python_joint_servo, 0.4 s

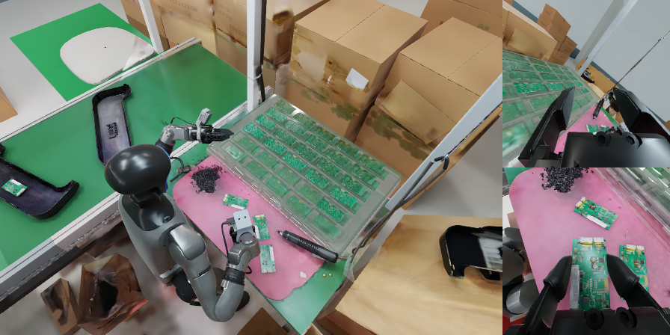R joints 8 -53 -10 -44 21 47 55, 187 -128 49, 31 68 -67, 89 -45 -5, 47. L joints -41 36 17 -9 -88 59 -7, 339 76 250, 59 -80 10, -68 -43 60, 57. Camera -54 -431 1000, 39 40 -83, 71 -70 0
right.servo_j([0.133, -0.923, -0.182, -0.776, 0.371, 0.820, 0.959])
right.gripper.move(0.047)
left.servo_j([-0.723, 0.629, 0.291, -0.161, -1.534, 1.037, -0.126])
left.gripper.move(0.057)

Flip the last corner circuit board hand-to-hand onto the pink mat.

right.servo_j([0.152, -0.905, -0.101, -0.721, 0.294, 0.745, 0.912])
right.gripper.move(0.036)
left.servo_j([-0.719, 0.640, 0.303, -0.157, -1.546, 1.043, -0.107])
